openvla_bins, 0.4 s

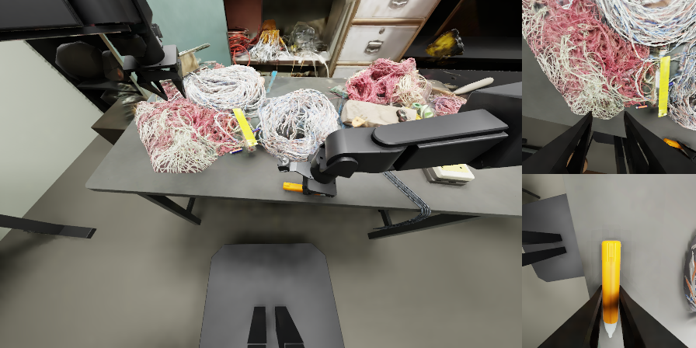R 131 43 418, -12 50 86, 18 -84 51, 21. L -228 -210 384, -2 36 93, 98 -18 8, 45. Base. Camera 396, -1 -51 -86

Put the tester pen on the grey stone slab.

128 125 125 130 129 128 40 128 128 128 128 128 128 116 128 128 128
